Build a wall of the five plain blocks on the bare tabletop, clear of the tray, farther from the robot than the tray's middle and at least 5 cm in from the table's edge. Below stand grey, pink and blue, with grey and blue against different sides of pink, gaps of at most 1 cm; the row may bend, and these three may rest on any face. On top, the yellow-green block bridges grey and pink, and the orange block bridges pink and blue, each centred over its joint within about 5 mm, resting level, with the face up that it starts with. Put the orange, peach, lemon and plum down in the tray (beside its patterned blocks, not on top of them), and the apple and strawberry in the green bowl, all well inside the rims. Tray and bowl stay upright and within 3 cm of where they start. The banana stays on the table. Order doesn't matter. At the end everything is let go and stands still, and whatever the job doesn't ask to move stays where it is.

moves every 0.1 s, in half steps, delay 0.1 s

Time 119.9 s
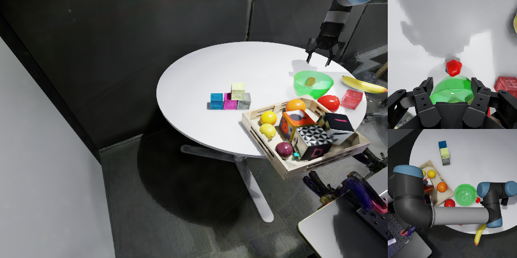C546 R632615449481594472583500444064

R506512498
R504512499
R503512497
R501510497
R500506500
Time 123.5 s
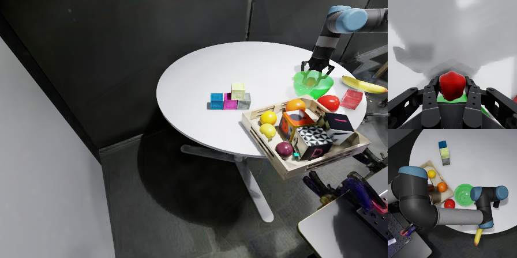C546 R629637442481594471583500445040

R501496502502500499460
R501496502500500500460
R501496502
R501496502
R501496502
R501496502
hold
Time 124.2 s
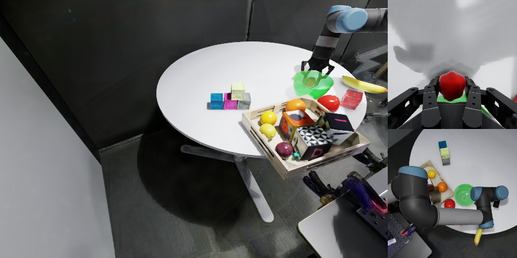C546 R629636442481594471583500445039

hold
R509472514
R524414537
R540356555
R544340555
R538368543
R527410527
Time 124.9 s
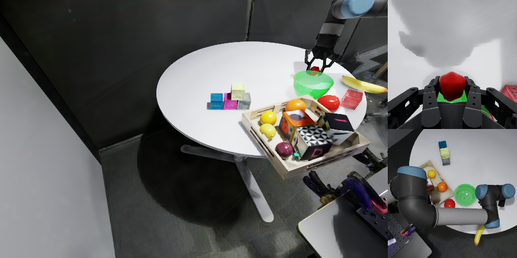C546 R632621448481594471583500445039

R517450514
R511476507
R507488502
R506494500
R506498500
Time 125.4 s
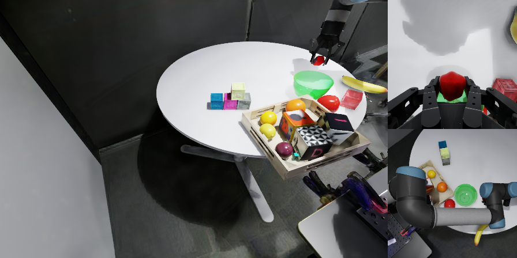C546 R634615450481594471583500445039

R504500501
hold
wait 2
R497502499502500499490
R492502494507500496490
R486500488514498490490
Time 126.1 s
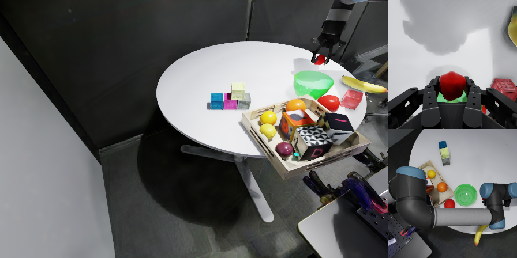C546 R635614450481594472583500445039

R476496478522498483490
R467492466530498476490
R459488454537498472490
R453482443542498468490
R451476431547498469490
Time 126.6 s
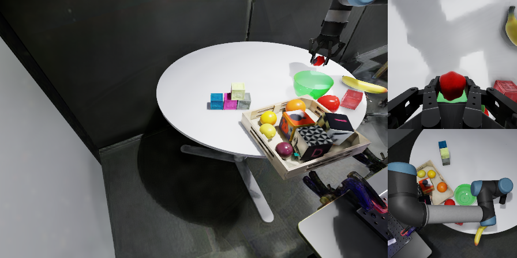C546 R631613446492599485584498445039

R450470421549500468490
R452466414547500471490
R457466415544502474490
R463470421538502480490
R472476437527502485490
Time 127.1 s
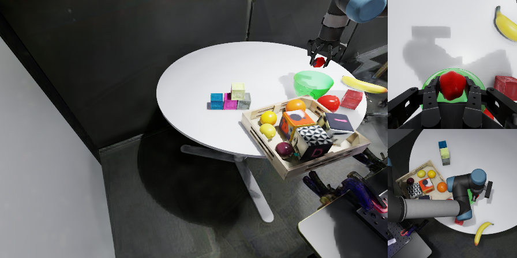C546 R625608434509599511583499445039

R480486456519500492490
R485492473509500495490
R489498485
R491500492
R494502495
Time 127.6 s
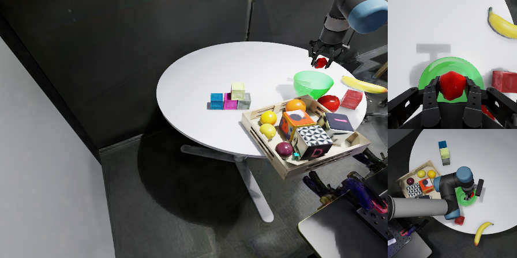C546 R623606430512598517583500444039

R494502495
R495502497
R495502497
hold
hold
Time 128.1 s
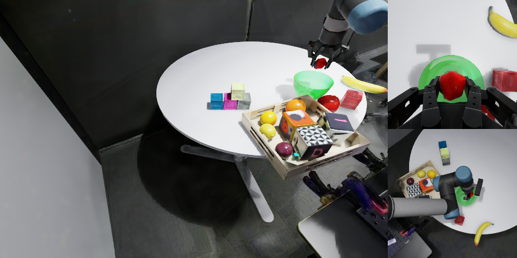C546 R622607430512598517583500444039

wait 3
R501536504
R499612504
R497688497
R495708491
R496670489
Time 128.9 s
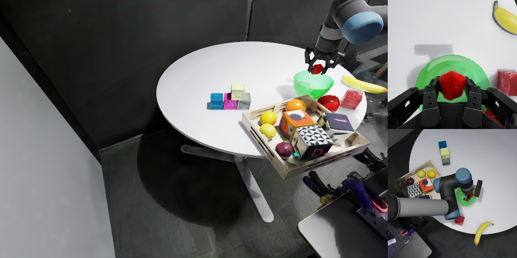C546 R622620430512598517583500444039

R496616489
R497566490
R498536492
R499518496
R499504498
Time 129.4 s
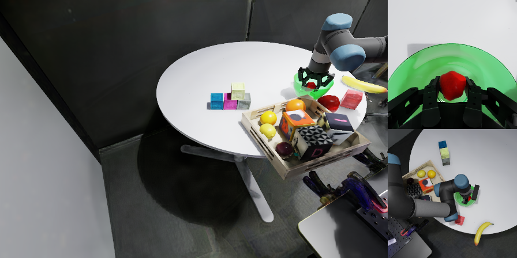C546 R622635429512598517583500444039

R500496500
R501490502
R501488502
R501488502
R501488504
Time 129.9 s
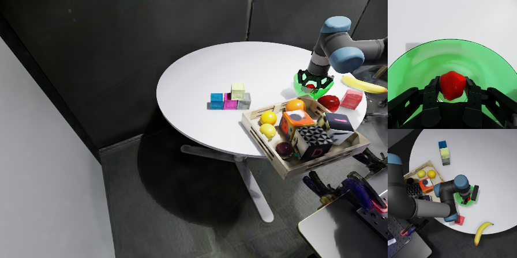C546 R621636428512598516583499444039

R501490504
R501492504
R501496504
hold
hold
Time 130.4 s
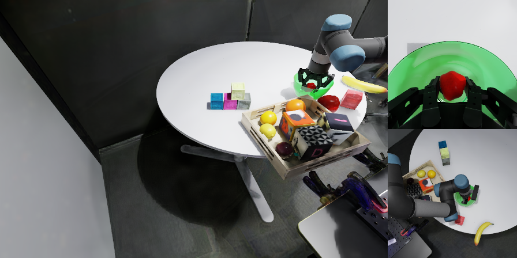C546 R621634429512598517583500444039

R500498500502500499515
R500496500500500500515
R502484499500500500515
R501474497500500500515
R501464497500500500515
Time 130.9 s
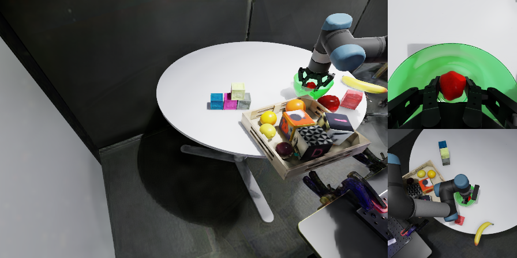C546 R622633429512598517583500444050

R499458498
R501454497
R501454497
R501460497
R499460498
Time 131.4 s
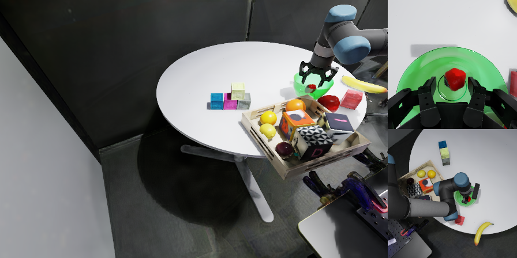C546 R622626429512598517583500444054

R499458498
R500456500
R502454499
R502452499
R501452497
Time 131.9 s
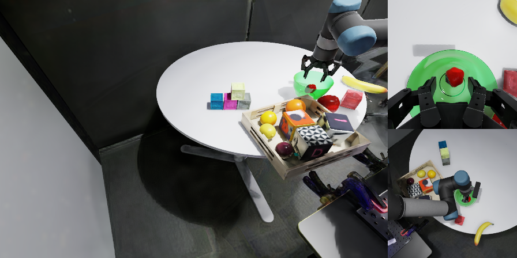C546 R622620429512598517583500444054

R499460498
R499466498500500500531
R499470498500500500531
R502480499500500500531
R502488499498500501531
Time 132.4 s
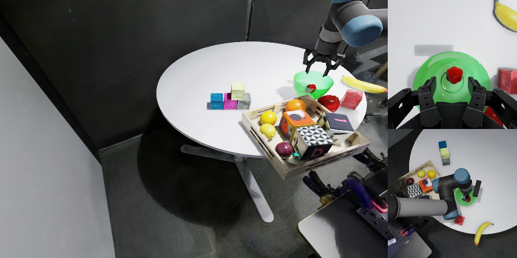C546 R622614429512598518583500444061

R500494500498500501524
R499498498498500501510
hold
hold
hold
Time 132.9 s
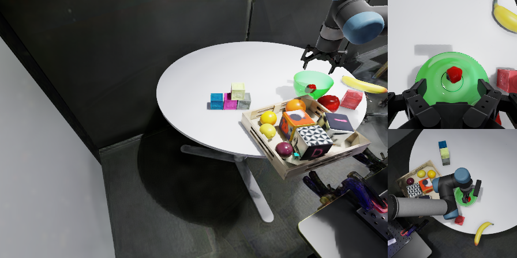C546 R622613429512598517583500445085

R506504492499500503500
R523510472497498511500
R543516443493494523500
R561522408490490536500
R572524375491488551500
R571520352496488562500
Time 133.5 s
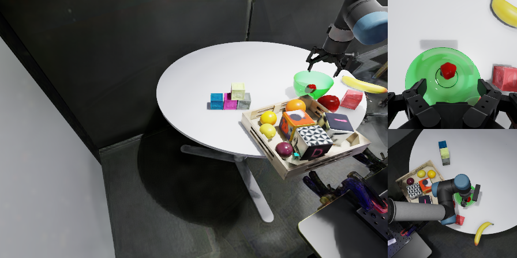C546 R627615421501599514584507447085

R562512341505488570500
R547500341514492573500
R532488352524496572500
R517478373531500566500
R508474399532502555500
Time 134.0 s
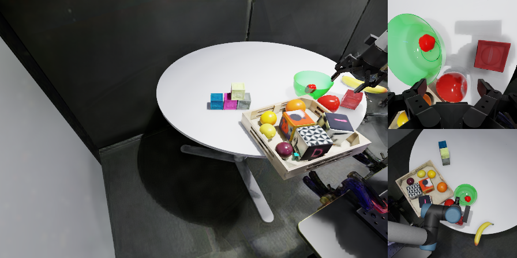C546 R635615398465592518579540452085

R503476428527504540500
R500484454518502526500
R500490473510502514500
R499496484506502506500
R497500490
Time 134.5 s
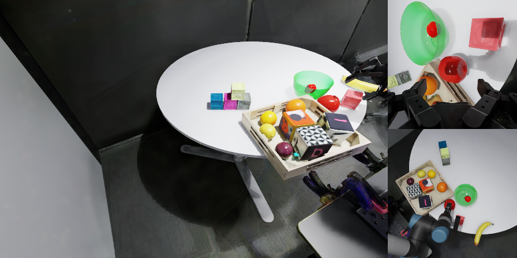C546 R636612390450582528570557457085

R498502494
R499502496
hold
hold
hold
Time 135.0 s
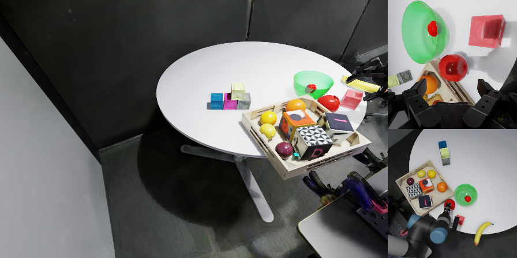C546 R636612389450582529569558457085

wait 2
R495510506
R483534518
R464566532
R442598543
R424620546
R419624542
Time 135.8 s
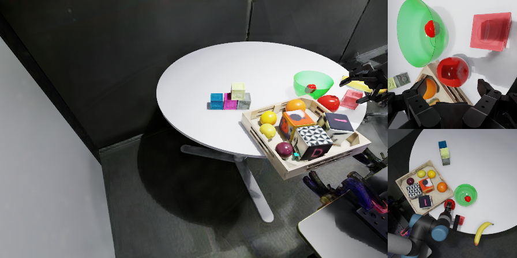C546 R630622394450582529569558457085

R428606531
R445576519
R466546511
R479526507
R489514504
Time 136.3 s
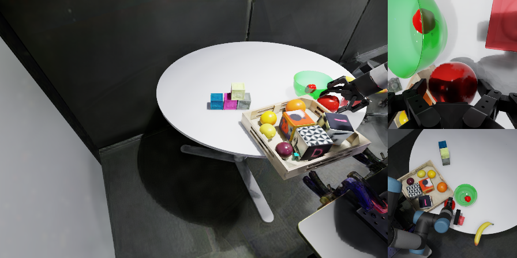C546 R623633397450582529569558457085

R492508502
R494506502
R496504501
hold
hold
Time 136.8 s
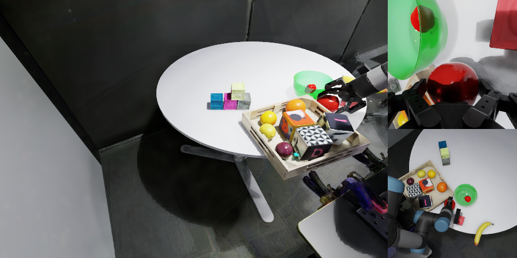C546 R622634397450582529569558457085

hold
hold
hold
R502498499500500500460
R502496499500500500460
R502496499500500500460
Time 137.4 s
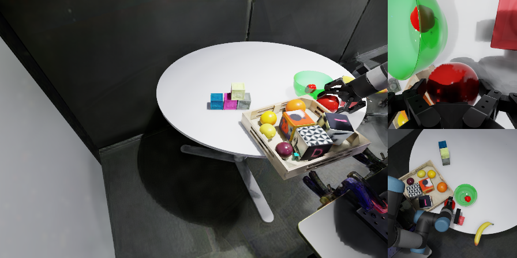C546 R622634397450582529569558457085

R502496499
R502496499500500500460
R502498499500500500460
R502498499500500500460
R504482501500500500460
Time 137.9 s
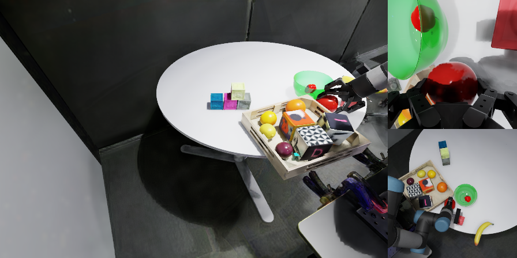C546 R622633397450582529569558457077

R511444501
R518394498
R523352493
R521332487
R516350483
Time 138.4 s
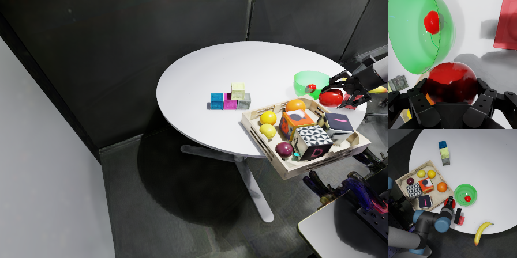C546 R624621397450582528569558457076

R512390486
R507430489
R506462494
R506480498
R504488501
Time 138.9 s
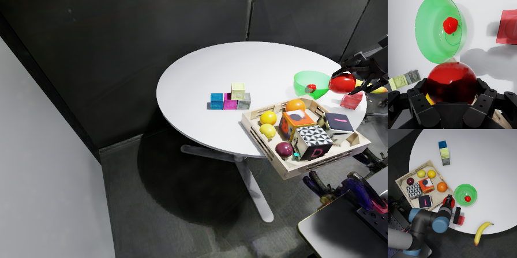C546 R625608395450582528569558457076

R504492501
R504494501
R503496501
hold
hold
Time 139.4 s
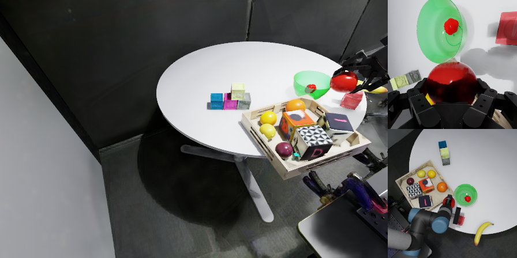C546 R625607395450582529569558457076

hold
R499504504495500497490
R500510519487498492490
R495516539475496479490
R490520562464496465490
R480518586457496450490
R469508604456498438490
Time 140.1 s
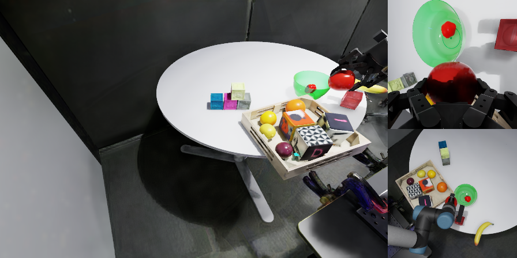C546 R625608402461590517577542451076

R456496616460498431490
R444484618467500428490
R441478606475500434490
R446478584484500448490
R458486555491500465490
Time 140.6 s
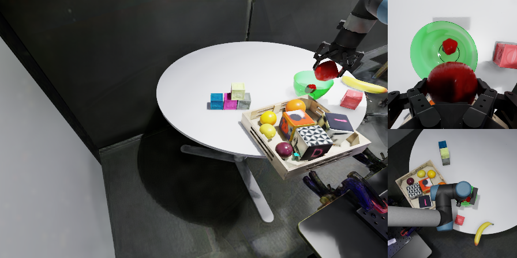C546 R619606417491600502585509447076

R472494532496500480490
R484500515497500490490
R489504505
R494506500
R496508499
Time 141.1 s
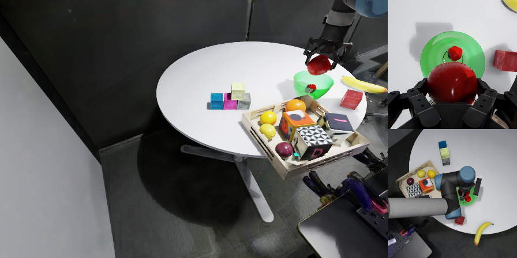C546 R617604421499600501585501447076

R495508497
R497506499
R499504498
hold
hold
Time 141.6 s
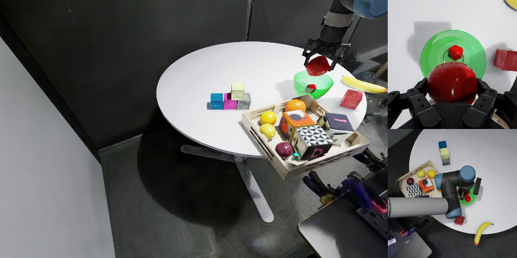C546 R616605421500600500585500447076

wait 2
R501540502
R501614502
R500650500
R501634497
R501596496
R501556496
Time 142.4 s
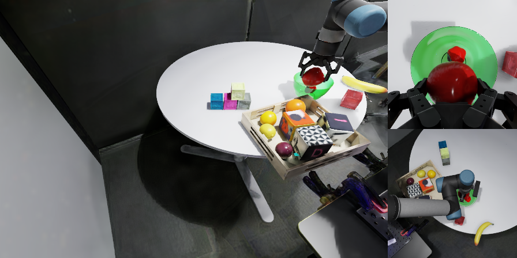C546 R616621422500600500585500447076

R501528497
R501514497
R500506500
hold
hold
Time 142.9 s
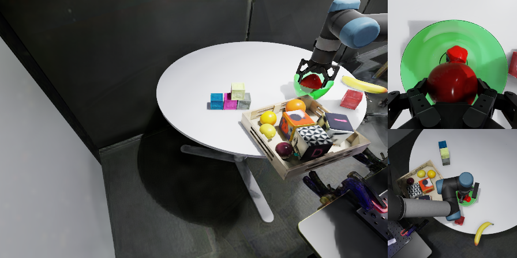C546 R616625421500600500585500447076

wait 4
R501496502
R501496502
R501496502
R501496502
R501494502502500499514
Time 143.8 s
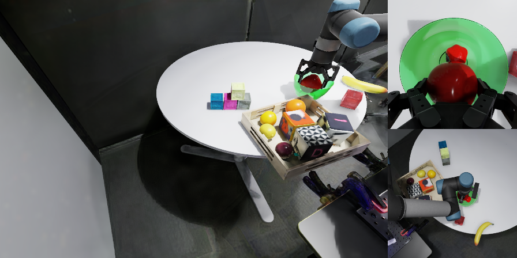C546 R616625421499600499585500447076

R501490502502500499508
R501492502502500499508
R500494500500500500508
R500498500499500498508
hold
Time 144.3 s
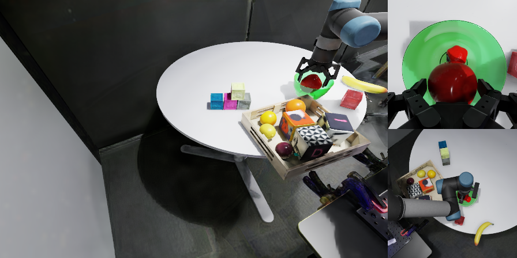C546 R616624421500600500585500447084

hold
R500468500
R498410501
R497380499
R497394497
